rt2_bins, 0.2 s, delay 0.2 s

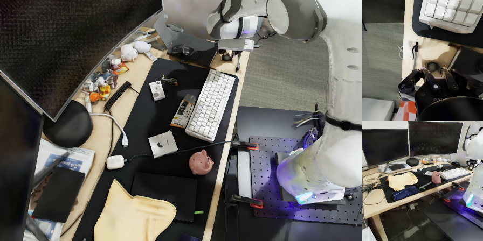R 229 -541 12, 0 0 -100, 100 -5 0, 38. Camera 396 226 839, 3 -46 -89, -100 -6 0

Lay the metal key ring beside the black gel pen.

0 128 128 128 128 127 129 239
